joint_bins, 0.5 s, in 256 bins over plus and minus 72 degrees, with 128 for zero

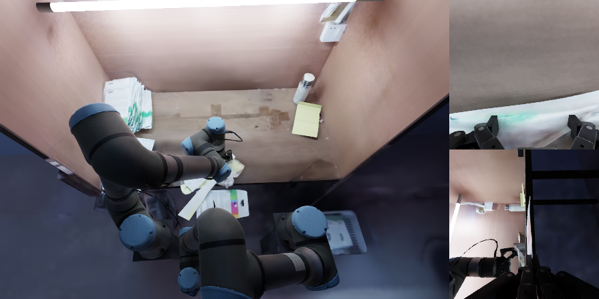R joints 183 -41 112 -69 -148 -89, 76 2 -8, 86 -51 0, 0 0 -100, 2. L joints 35 -74 127 -139 -94 -54, 350 15 3, -7 0 -100, 0 -100 0, 88. Camera -141 9 1068, 47 -3 -88, -6 -100 0

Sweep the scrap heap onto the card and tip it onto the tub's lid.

128 128 128 128 128 128 0 119 121 137 128 122 119 255
